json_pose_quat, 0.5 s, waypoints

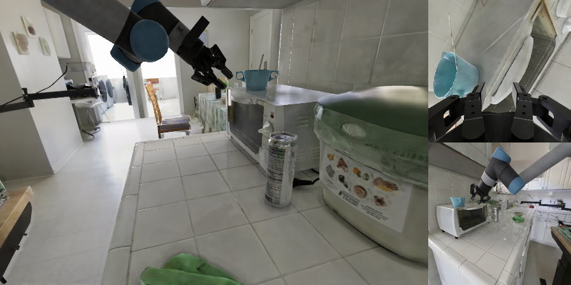R 731 123 247, 70 -24 -67, -71 -35 -61, 38. Camera 411 -460 305, 40 84 -37, 90 -44 -4
{"arm": {"position": [0.731, 0.123, 0.247], "rotation": [0.127, -0.728, 0.554, -0.383], "gripper": 0.038}}

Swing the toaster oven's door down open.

{"arm": {"position": [0.720, 0.110, 0.239], "rotation": [0.203, -0.657, 0.628, -0.365]}}
